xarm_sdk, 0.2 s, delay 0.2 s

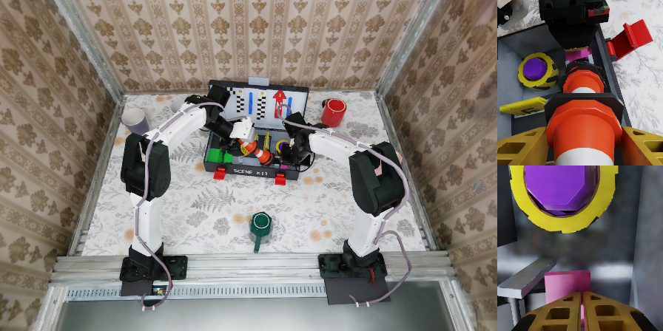R 349 -134 48, 21 16 -96, -12 -97 -19, 0. L 365 10 140, -11 -70 -70, -94 30 -16, 45. Camera -159 8 901, 51 0 -86, -1 -100 -1
right.set_servo_cartesian([348.8, -133.5, 48.2, -168.9, -10.8, -9.0])
right.set_gripper_position(0)
left.set_servo_cartesian([365.2, 9.8, 140.2, -166.9, -43.9, -117.1])
left.set_gripper_position(414)

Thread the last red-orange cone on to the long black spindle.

right.set_servo_cartesian([350.8, -130.9, 44.2, -168.1, -11.0, -8.7])
right.set_gripper_position(5)
left.set_servo_cartesian([367.3, 12.4, 135.1, -166.4, -42.6, -116.8])
left.set_gripper_position(315)
